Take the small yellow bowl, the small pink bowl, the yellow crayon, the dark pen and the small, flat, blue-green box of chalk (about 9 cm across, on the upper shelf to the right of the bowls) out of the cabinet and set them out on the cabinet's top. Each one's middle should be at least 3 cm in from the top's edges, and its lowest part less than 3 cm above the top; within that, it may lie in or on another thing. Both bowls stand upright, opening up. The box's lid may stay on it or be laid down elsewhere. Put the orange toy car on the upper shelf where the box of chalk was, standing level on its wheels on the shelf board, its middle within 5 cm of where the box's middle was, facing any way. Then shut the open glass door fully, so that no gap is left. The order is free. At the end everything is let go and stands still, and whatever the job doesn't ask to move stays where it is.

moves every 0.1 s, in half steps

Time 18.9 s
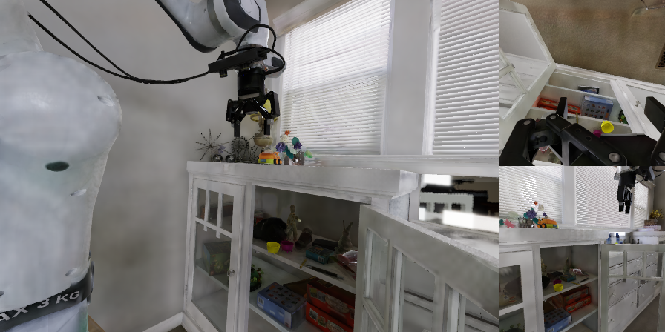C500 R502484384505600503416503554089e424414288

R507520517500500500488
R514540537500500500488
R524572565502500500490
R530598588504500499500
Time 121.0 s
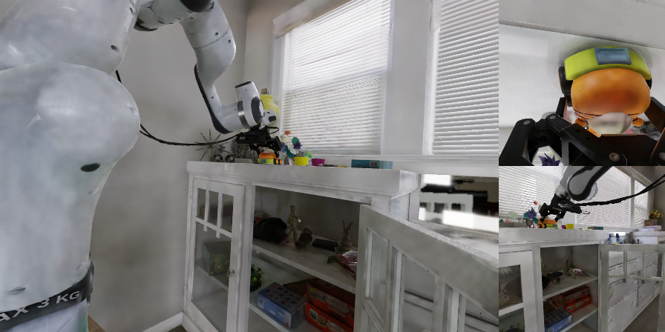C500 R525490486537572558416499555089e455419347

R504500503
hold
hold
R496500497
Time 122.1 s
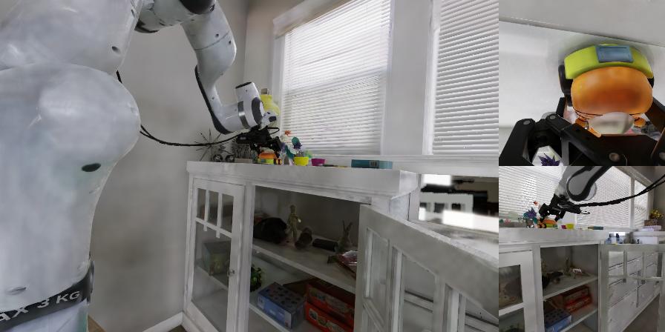C500 R525490486537572558417499555089e456420347

hold
hold
R498498498500500500460
R498498498500500500460
R498498498500500500460
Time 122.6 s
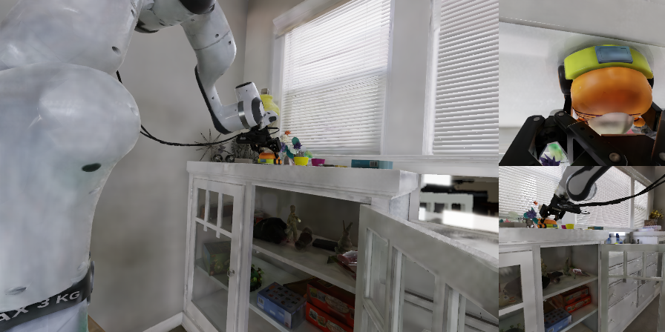C500 R525490486537572558417499555075e456420347

R498498498500500500460
R498500498500500500460
R498500498500500500460
R498500498500500500460
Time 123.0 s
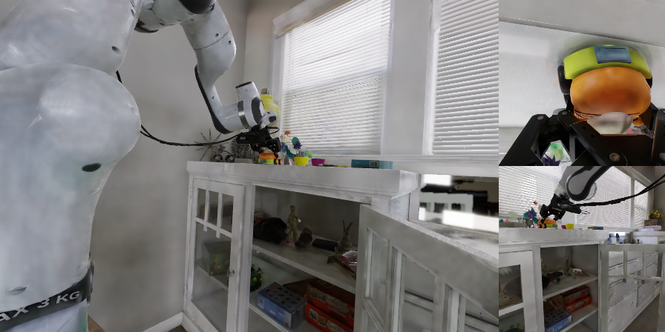C500 R525490486537572558417499555072e455419347

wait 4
R499480496
R495460493
R477448470500496500490
R456442448502494502490
R428460411502490502490
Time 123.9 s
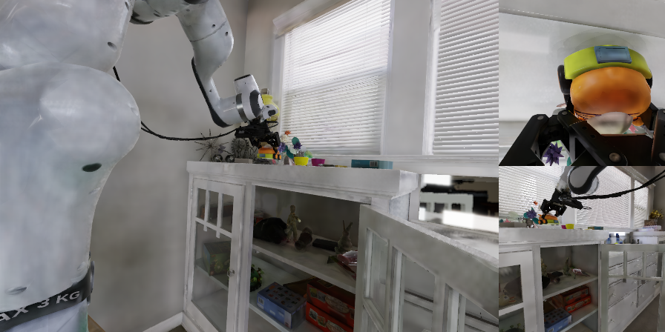C500 R523483483537572559417497556072e453417342

R405480378500486502490
R397510355500484502490
R394528344500484502490
R413566352500484502490
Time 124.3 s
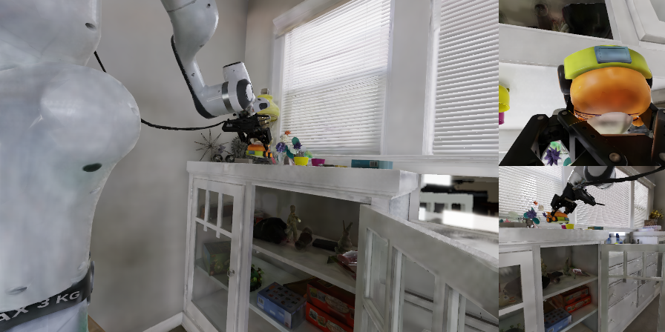C500 R510485465532574559415495552072e447411326

R434594363500486500490
R471626396498490500490
R501644423496494499490
R525654458496498497490
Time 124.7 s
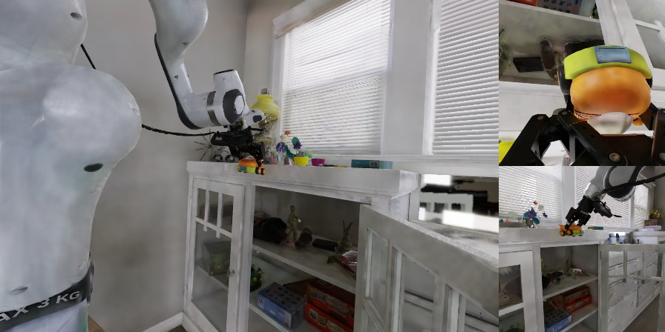C500 R504503448528577557414494550072e445410319

R541656483498500498490
R548648506499502496490
R554642515499502496490
R561644524499506496490
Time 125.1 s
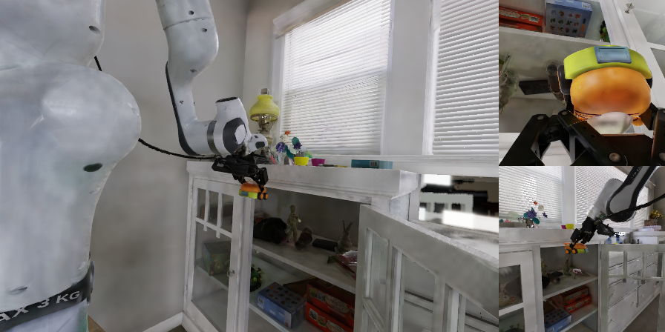C500 R508526444528580553415494553072e450413331

R566650531501508496490
R572656541501512496490
R576662545503512494490
R585664549503514494490
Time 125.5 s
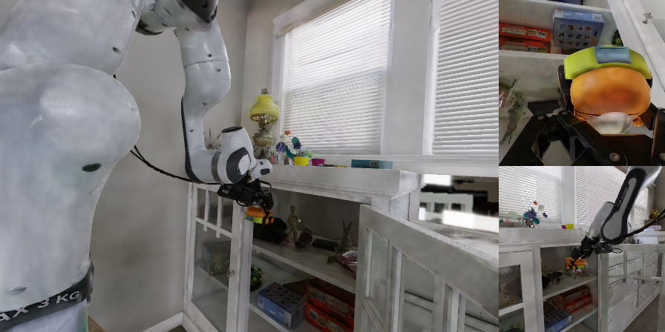C500 R515548445531581549419495559072e458422350

R591664552505516493490
R608654555507518493490
R625646555510518491490
R650618558512516488490
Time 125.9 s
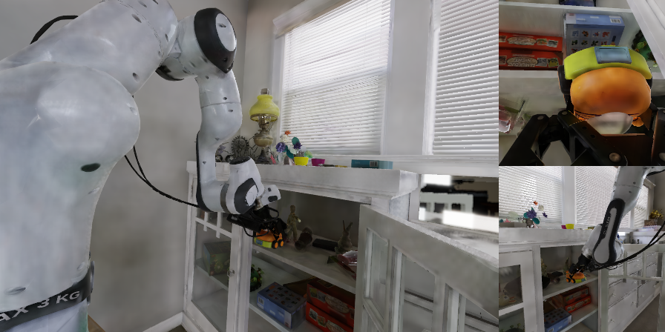C500 R528570448536581546425496566072e466438367

R669594555513514486490
R685560560513510484490
R690536564515506482490
R676522572513502484490
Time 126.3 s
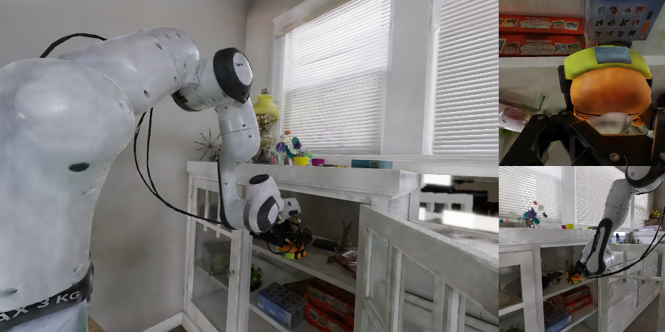C500 R552578454544577546429499570072e476453373

R662520576510498488490
R633526577508496491490
R610530579507496493490
R587536572507496495490
